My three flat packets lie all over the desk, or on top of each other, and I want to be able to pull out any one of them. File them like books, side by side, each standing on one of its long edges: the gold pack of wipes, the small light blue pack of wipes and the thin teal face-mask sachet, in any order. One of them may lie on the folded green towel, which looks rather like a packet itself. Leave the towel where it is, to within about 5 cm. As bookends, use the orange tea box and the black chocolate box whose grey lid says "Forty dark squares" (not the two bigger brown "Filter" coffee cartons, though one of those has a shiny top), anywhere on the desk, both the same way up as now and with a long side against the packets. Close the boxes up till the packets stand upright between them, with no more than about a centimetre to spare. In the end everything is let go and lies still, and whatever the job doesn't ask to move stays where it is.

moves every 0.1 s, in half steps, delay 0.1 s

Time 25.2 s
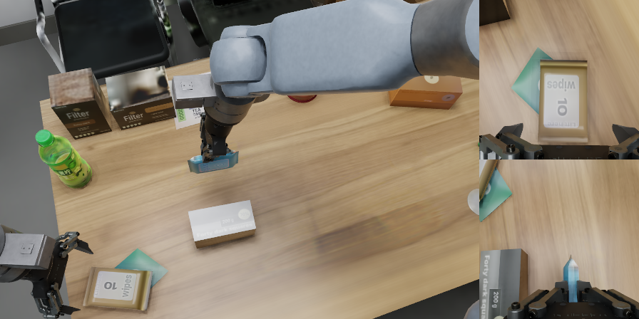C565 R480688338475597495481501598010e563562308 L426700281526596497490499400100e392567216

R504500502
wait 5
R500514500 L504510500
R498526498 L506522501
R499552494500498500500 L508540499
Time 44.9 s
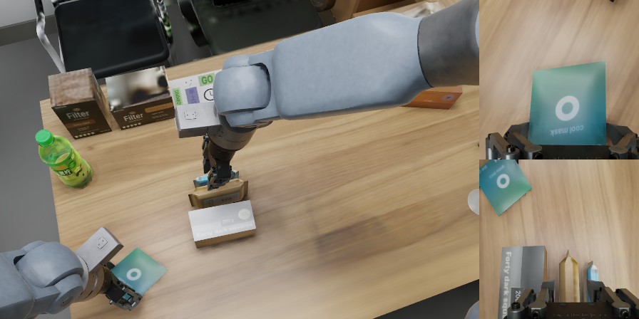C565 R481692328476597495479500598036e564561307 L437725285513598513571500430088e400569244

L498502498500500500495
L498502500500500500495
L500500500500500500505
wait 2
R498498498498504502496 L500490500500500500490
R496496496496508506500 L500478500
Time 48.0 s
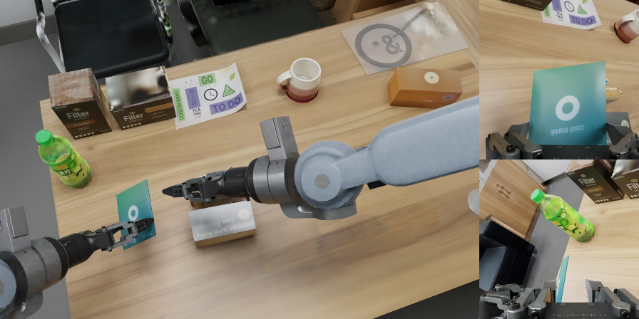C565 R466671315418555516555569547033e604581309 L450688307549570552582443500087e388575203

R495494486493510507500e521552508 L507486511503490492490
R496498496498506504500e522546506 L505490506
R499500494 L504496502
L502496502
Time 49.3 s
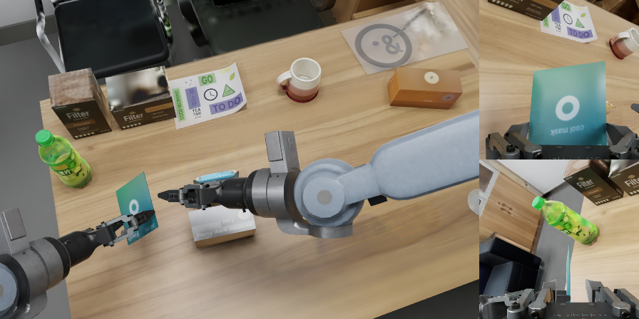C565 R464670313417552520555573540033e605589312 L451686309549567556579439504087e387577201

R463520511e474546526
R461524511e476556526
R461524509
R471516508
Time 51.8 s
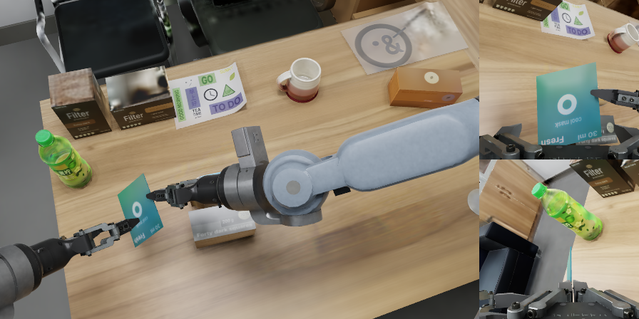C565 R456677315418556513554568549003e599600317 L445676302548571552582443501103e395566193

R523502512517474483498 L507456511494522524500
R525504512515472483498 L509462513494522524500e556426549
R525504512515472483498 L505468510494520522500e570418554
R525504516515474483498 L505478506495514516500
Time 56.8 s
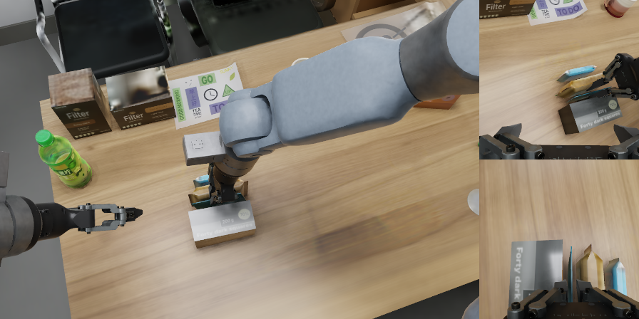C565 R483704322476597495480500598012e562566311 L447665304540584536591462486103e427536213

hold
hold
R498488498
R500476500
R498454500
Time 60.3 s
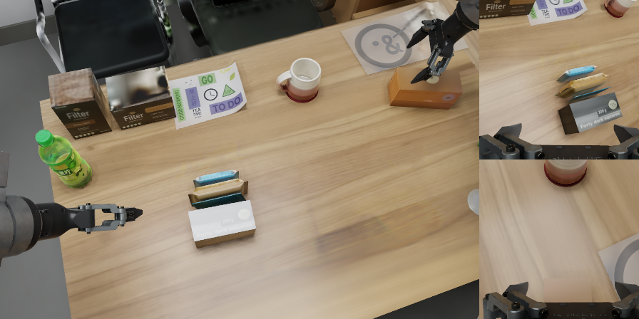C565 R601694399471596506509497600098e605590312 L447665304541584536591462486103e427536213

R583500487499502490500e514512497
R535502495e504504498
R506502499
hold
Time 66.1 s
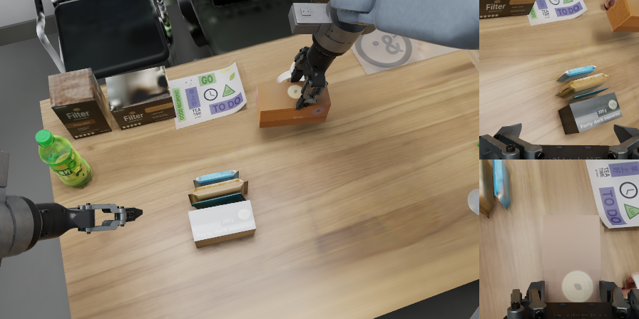C565 R526687373477597499489498599059e578563308 L447665304541584536591462486103e427536213

R443514489502498500490
R427518480500494500490
R455512486
R457512488500496500490
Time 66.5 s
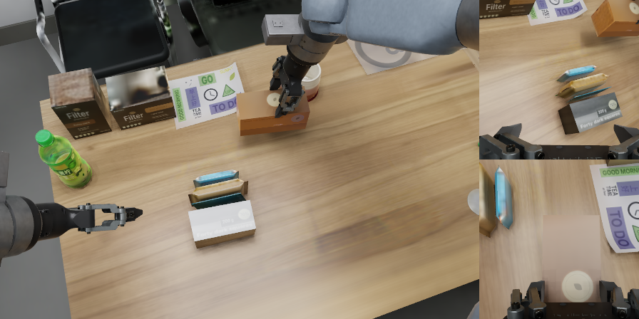C565 R515690371477597499487498599059e572564309 L447665304541584536591462486103e427536213

R445512489
R427516482500496502490e481522514
R455512488e499522514
R455512490502496500490
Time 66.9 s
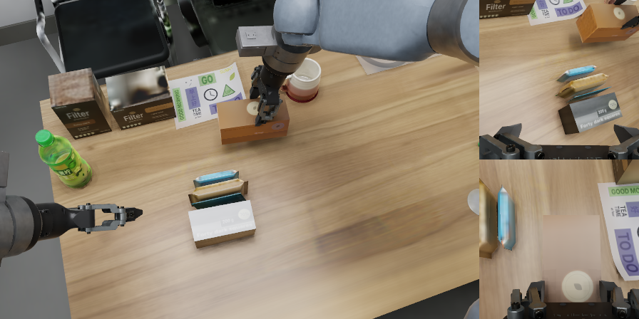C565 R505693367477597498485498599059e567567311 L447665304541584536591462486103e427536213

R443514489
R427516480500494500490e473528516
R455510490e497526514
R460508495
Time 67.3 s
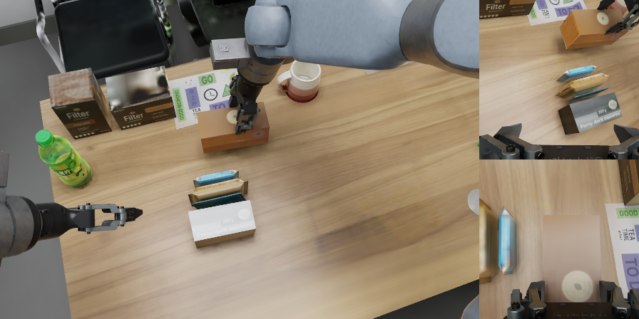C565 R494697364478598498482498598059e563571313 L447665304541584536591462486103e427536213

R460508495
R457508490500496502490
R466506493e495520510
R474504498e503520510
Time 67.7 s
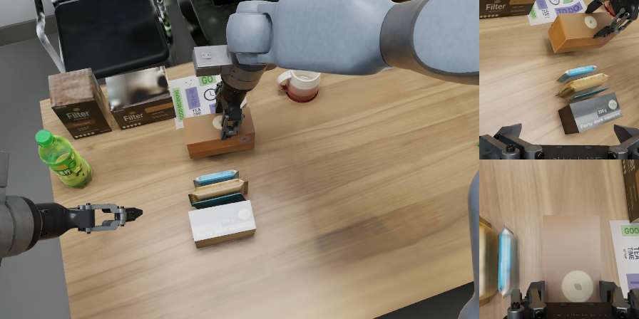C565 R486699363478597498480498598059e560575315 L447665304541584536591462486103e427536213

R478502496
R484502499
R484502499
R484502499
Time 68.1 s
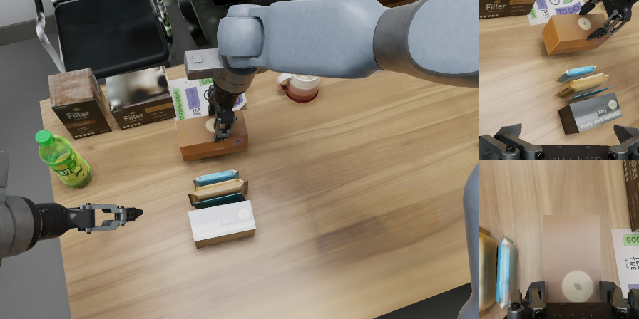C565 R483700362477597497481498598059e559577316 L447665304541584536591462486103e427536213

R486500499e503512506
R486500501502498500490e505514506
R486500499
R492498501
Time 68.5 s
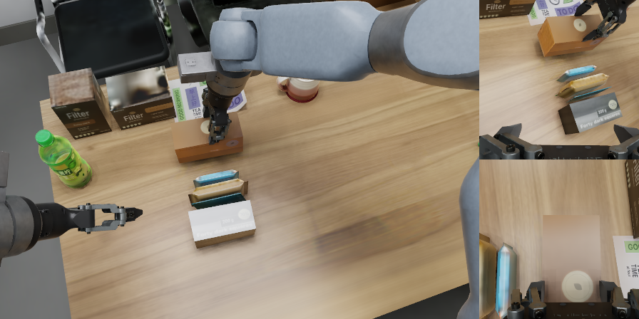C565 R480701361478597498480498598059e559579317 L447665304541584536591462486103e427536213

R496498502
R498498502
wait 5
R501506494
R501512484
R505524464
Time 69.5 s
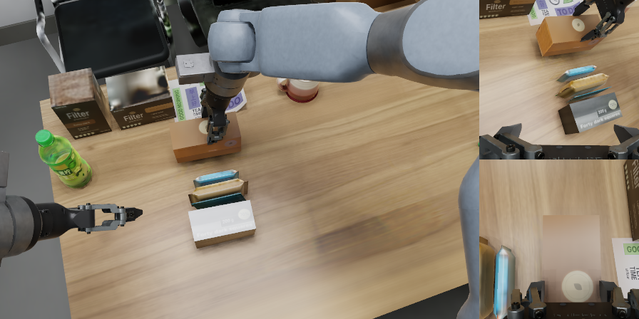C565 R479701361477597499480497598059e559580317 L447665304541584536591462486103e427536213

R506534454
R508532451
R508524453
R507510462
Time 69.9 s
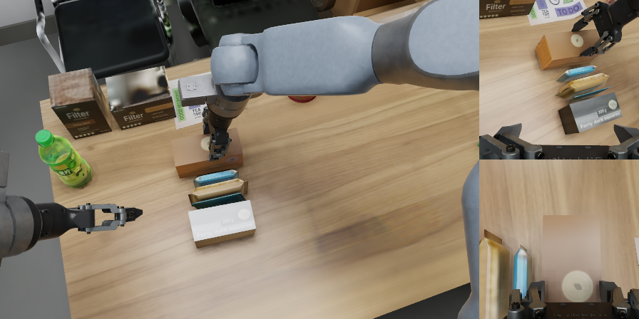C565 R481707352477597499480497598059e561580318 L447665304541584536591462486103e427536213

R507502468
R504498474
R504496476
R506498474
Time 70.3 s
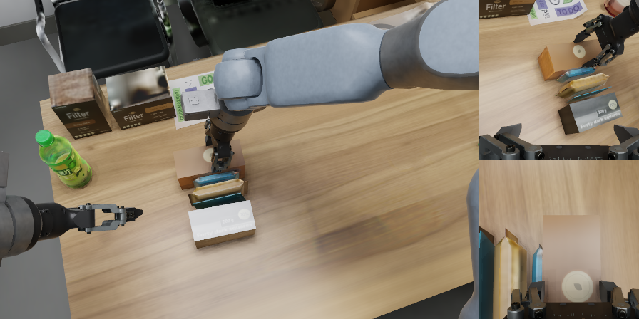C565 R482708347478597498480497598059e563579317 L447665304541584536591462486103e427536213

R506496476
R506496474
R504496474
R504500478e495484492
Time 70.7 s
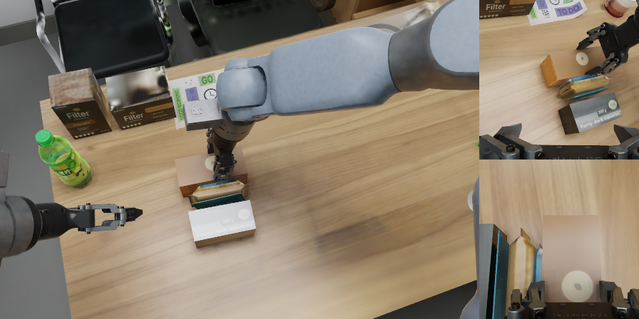C565 R483708341478597498480497598059e565578317 L447665304541584536591462486103e427536213

R504502482e491484493
R505502490
R504502494
R502500498500500500517
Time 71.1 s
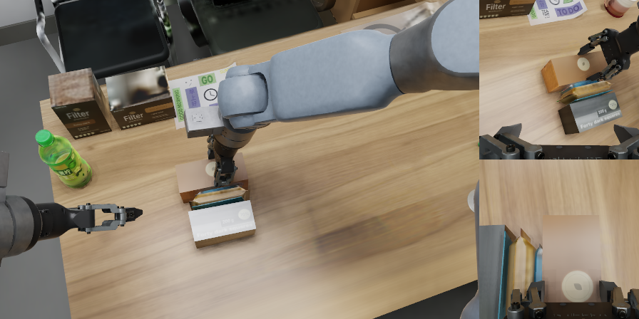C565 R483708339477597498480497598059e564576316 L447665304541584536591462486103e427536213

R502500498500500500517
R502500498498500500512
hold
hold
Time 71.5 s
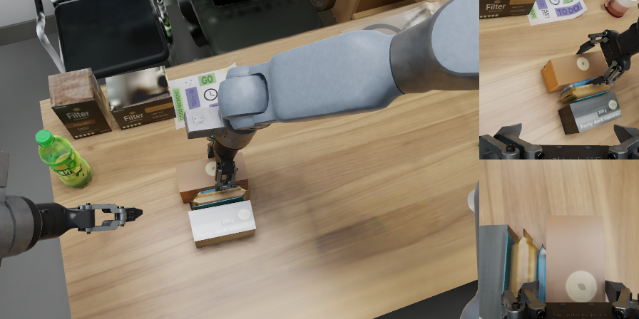C565 R483708339477597497479498598074e564576316 L447665304541584536591462486103e427536213

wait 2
R500484500
R500468500
R500432500
R501406494
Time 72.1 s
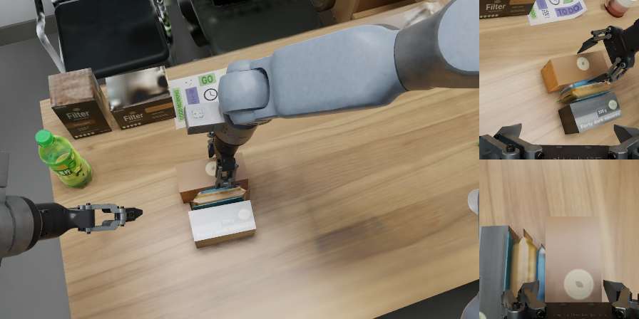C565 R484704339478597497480498598074e565572314 L447665304541584536591462486103e427536213

R499396484e514420451
R504402472e511418445
R510430473
R510454479
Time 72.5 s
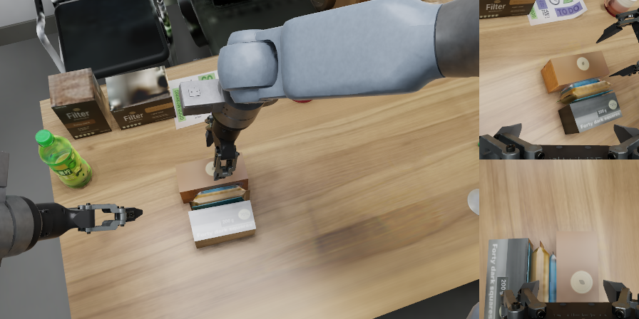C565 R484684335477597497480498598074e568560306 L447665304541584536591462486103e427536213

R505480484
R501492494e495488490
Re493492493
hold
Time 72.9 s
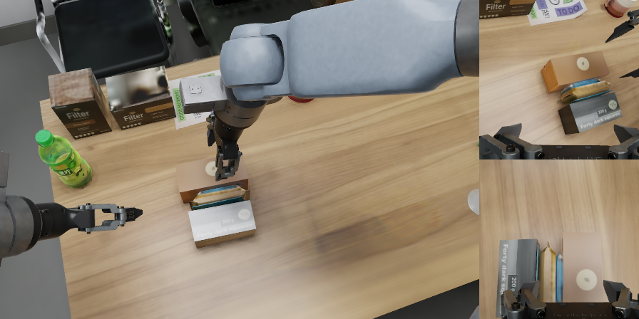C565 R485680333477597498480498598074e569556303 L447665304541584536591462486103e427536213

hold
hold
hold
hold
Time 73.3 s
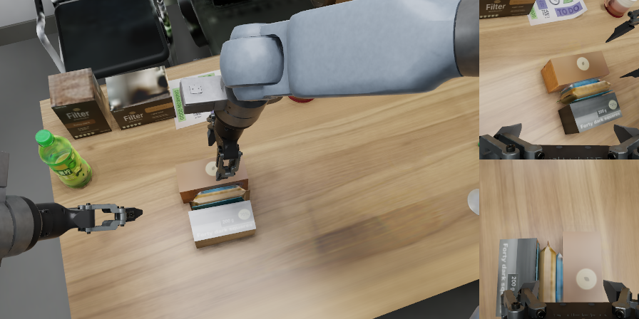C565 R485680333477597497480498598074e569555303 L447665304541584536591462486103e427536213

hold
hold
hold
hold
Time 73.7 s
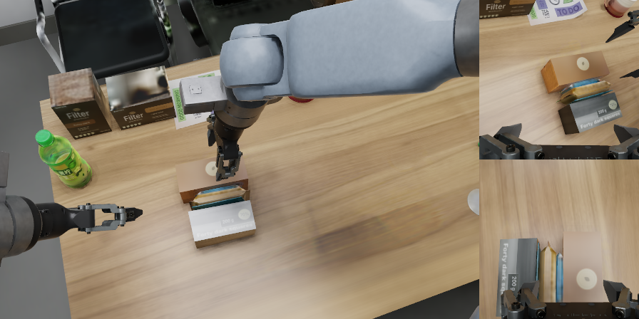C565 R485680333477597497480498598074e569555303 L447665304541584536591462486103e427536213

hold
hold
hold
hold
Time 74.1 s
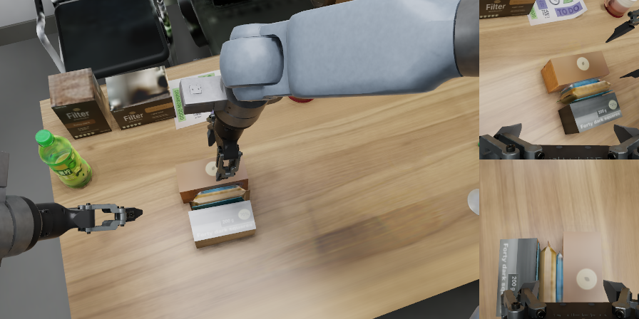C565 R485680333477597497480498598074e569555303 L447665304541584536591462486103e427536213

done
